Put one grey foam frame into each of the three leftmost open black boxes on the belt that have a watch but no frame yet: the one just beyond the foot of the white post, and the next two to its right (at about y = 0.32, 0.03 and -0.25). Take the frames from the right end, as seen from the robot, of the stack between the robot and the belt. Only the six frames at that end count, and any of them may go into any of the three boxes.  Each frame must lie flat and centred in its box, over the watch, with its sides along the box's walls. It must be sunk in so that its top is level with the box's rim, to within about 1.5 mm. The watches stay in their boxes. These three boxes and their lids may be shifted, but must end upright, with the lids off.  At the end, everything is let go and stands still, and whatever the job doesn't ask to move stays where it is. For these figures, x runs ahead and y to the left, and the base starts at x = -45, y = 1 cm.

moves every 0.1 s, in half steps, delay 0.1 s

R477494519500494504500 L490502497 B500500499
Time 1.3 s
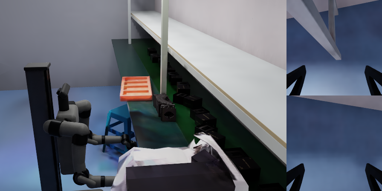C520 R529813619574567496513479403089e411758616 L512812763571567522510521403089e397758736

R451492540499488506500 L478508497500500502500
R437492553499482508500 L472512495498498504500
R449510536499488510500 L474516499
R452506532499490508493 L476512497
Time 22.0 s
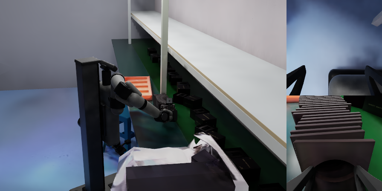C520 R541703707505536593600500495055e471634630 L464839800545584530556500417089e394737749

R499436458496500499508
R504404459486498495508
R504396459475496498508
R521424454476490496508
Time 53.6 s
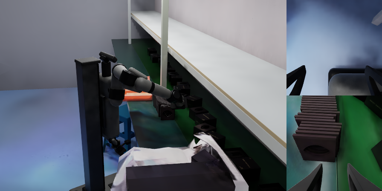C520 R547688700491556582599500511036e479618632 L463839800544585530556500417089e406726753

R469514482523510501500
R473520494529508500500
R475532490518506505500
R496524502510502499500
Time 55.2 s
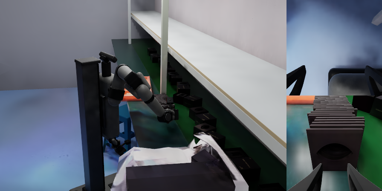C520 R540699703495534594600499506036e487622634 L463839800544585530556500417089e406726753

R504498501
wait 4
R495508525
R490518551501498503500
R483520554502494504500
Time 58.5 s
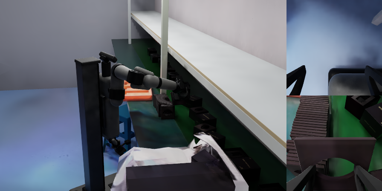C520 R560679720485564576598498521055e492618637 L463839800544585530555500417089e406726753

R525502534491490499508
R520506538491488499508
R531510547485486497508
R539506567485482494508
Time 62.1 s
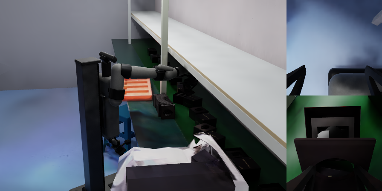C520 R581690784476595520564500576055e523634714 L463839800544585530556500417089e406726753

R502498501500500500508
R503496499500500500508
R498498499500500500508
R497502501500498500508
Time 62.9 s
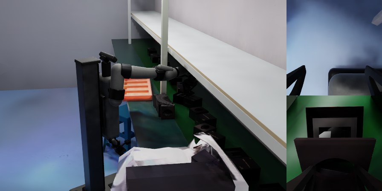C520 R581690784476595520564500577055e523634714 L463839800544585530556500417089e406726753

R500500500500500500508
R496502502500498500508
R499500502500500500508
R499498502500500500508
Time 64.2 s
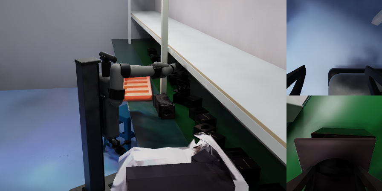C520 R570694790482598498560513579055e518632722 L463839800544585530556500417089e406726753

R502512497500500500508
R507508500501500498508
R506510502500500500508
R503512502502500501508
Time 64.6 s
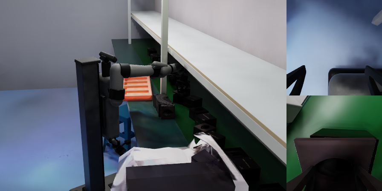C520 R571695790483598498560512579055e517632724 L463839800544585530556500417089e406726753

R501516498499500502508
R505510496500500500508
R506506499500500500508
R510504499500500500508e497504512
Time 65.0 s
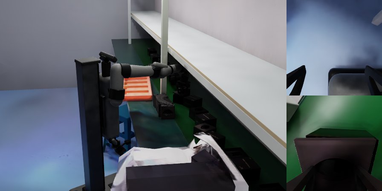C520 R571697790483598498560513579055e516633725 L463839800544585530556500417089e406726753

R510504499501502496508
R507506500501502491508
R511504502503502485508
R512504501502502482508
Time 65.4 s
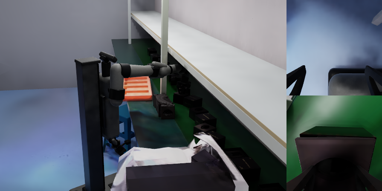C520 R573698790487599498561509579055e515632726 L463839800544585530556500417089e406726753

R513506499503502481508
R514508500503502481508
R511514498501502488508
R508520496499502494508
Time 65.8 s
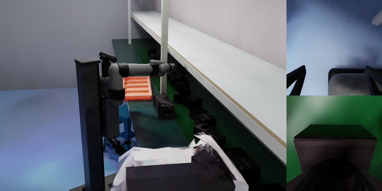C520 R574699791499600500562501579055e514630724 L463839800544585530556500417089e406726753

R503522495498502499508
R501526496496502499508
R502514494498502499508
R500504493502502501508
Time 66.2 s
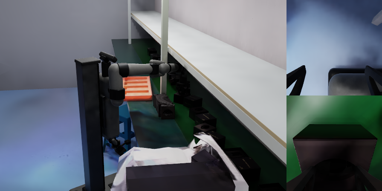C520 R574699791501600499562500578055e514630724 L463839800544585530555500417089e406726753

R501504491502500501491
R502504494500500500491
R502506494500502500494
R503506495
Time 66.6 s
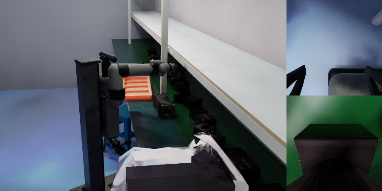C520 R574699791501600500562499579047e515629722 L463839800544585530555500417089e406726753

R503506495
R503504495
R500500500
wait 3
R501488498
R499476497
R499468502
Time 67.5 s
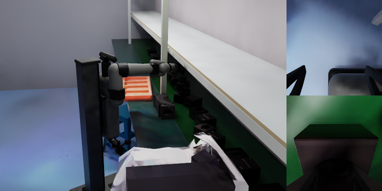C520 R574699791500600501562499578047e515629722 L463839800544585530555500417089e406726753

R498464503
R499474502500500500506
R499484502500498500506
R499492502499498502522
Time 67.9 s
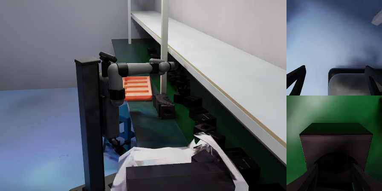C520 R574695791500600500563499578050e514628722 L463839800544585530555500417089e406726753

R497494501499500502519
R497504501500500500510
R497512501
R500520500
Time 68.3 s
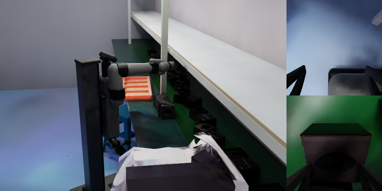C520 R573695791500600500562500579070e514628723 L463839800544585530555500417089e406726753

R502522497
R501516498
R499516497499500502500e497506508
R498522496
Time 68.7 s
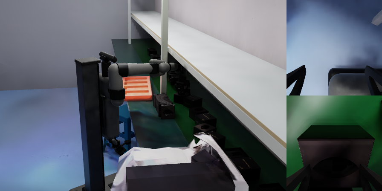C520 R573697791500600501562499578070e514629722 L463839800544585530555500417089e406726753

R497526493496500502500
R496530492
R493534493495500504500
R494534491495500504500
R491538492495500504500
R491536492495500504500
R494536491495500504500
R494536491495500504500
R493536493495500504500
R491536492495498504500
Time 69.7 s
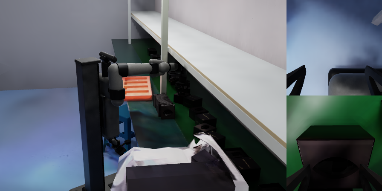C520 R573698791500600500563499578070e514629723 L463839800544585530556500417089e406726753

R491536492495498504500
R494536491495500504500
R493536493495500504500
R497516493498500503500
R502494497502500501500
R504480498
R504468498
R509464489507500512507
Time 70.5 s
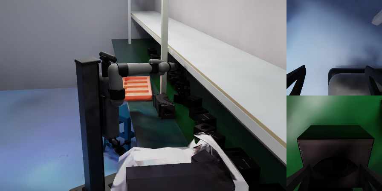C520 R573697791500600500563500578070e514628723 L463839800544585530556500417089e406726753

R517464485517500521507
R527468475521502526510
R528476469519502529507
R526476472519502530510
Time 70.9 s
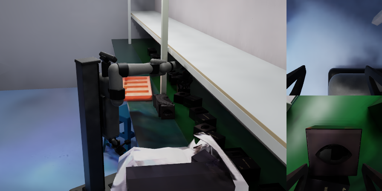C520 R576688790485598514562499579080e516629722 L463839800544585530556500417089e406726753

R521478473519500530507
R511492483510498517500
R510506482
R500506493
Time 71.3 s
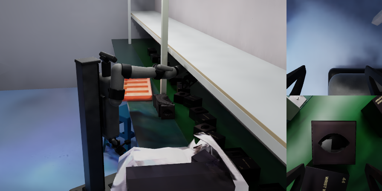C520 R580685786471593523563500578088e522633717 L463839800544585530555500417089e406726753

hold
hold
hold
hold
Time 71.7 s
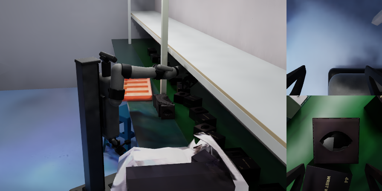C520 R580685785471593523563500578088e523633717 L463839800544585530555500417089e406726753

hold
hold
hold
hold
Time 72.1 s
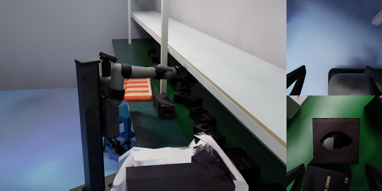C520 R580685786471593523563500578088e522633717 L463839800544585530555500417089e406726753

hold
hold
hold
hold
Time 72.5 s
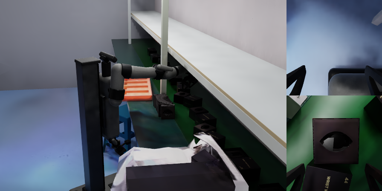C520 R580685786471593523563500578088e522633717 L463839800544585530555500417089e406726753

hold
hold
hold
hold
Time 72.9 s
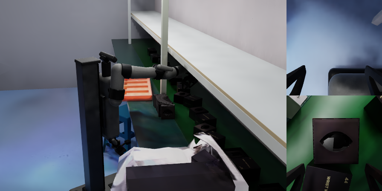C520 R580685786471593523563500578088e522633717 L463839800544585530555500417089e406726753

done
